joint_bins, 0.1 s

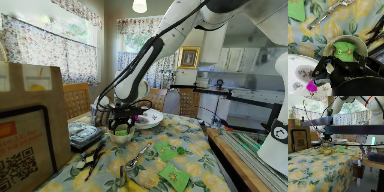R joints -7 48 -5 -103 8 151 37, 625 -132 35, 1 0 -100, 81 59 0, 76. Camera 439 352 370, 15 -97 -21, -98 -17 8

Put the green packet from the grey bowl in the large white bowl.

124 121 128 123 127 126 119 191
